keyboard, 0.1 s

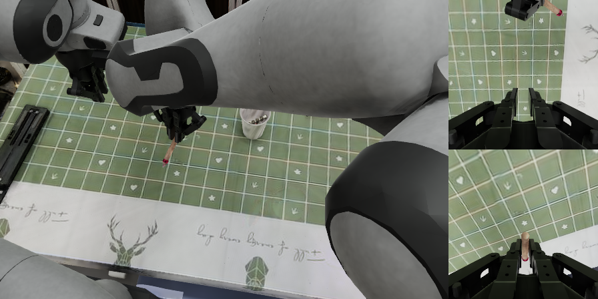R -103 662 388, -10 98 -17, 86 0 -51, 9. L -248 585 438, 0 100 0, -16 0 -99, 16. Camera 812, 0 89 46, 100 0 0

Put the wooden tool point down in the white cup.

R> d7 r7 w2 i3 l2 x9
